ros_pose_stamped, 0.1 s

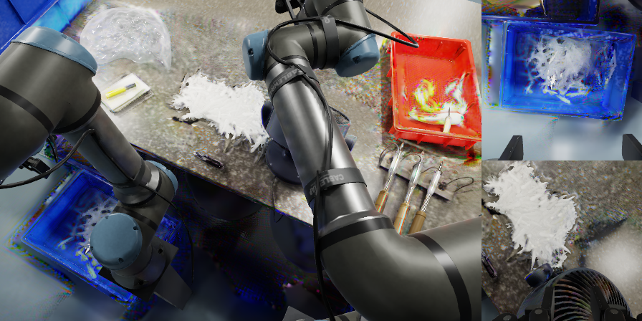R 544 63 350, 17 23 -96, 81 -58 1, 36. L 84 690 14, 0 0 -100, 9 -100 0, 88. Camera -69 -102 1022, 42 21 -88, 45 -89 0
right_pose: {position: {x: 0.5436, y: 0.0628, z: 0.3497}, orientation: {x: -0.879, y: -0.454, z: -0.131, w: 0.062}}
right_gripper: {position: 0.0361}
left_pose: {position: {x: 0.0836, y: 0.6904, z: 0.0143}, orientation: {x: -0.999, y: -0.045, z: 0.000, w: 0.001}}
left_gripper: {position: 0.0876}

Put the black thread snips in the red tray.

right_pose: {position: {x: 0.4661, y: 0.0984, z: 0.3772}, orientation: {x: -0.852, y: -0.504, z: -0.126, w: 0.066}}
right_gripper: {position: 0.0356}
left_pose: {position: {x: 0.0836, y: 0.6902, z: 0.0141}, orientation: {x: -0.999, y: -0.045, z: 0.000, w: 0.001}}
left_gripper: {position: 0.0873}
